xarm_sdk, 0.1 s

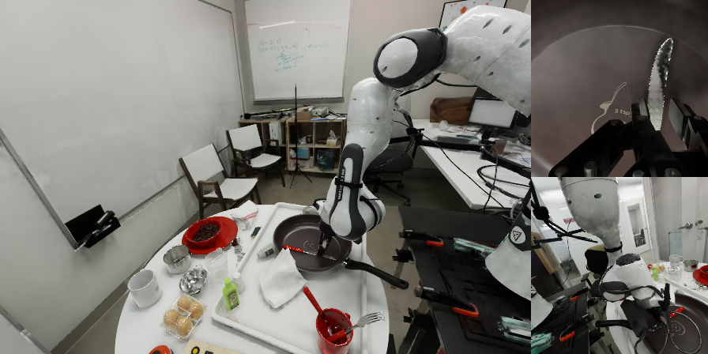R 450 -173 35, 22 -2 -98, 8 100 0, 27. Camera 418 462 681, 30 -84 -45, -95 -30 -9
arm.set_servo_cartesian([450.0, -173.0, 35.3, 179.9, 12.7, 175.3])
arm.set_gripper_position(257)

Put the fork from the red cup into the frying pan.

arm.set_servo_cartesian([448.4, -172.2, 38.8, 179.9, 12.6, 175.3])
arm.set_gripper_position(252)
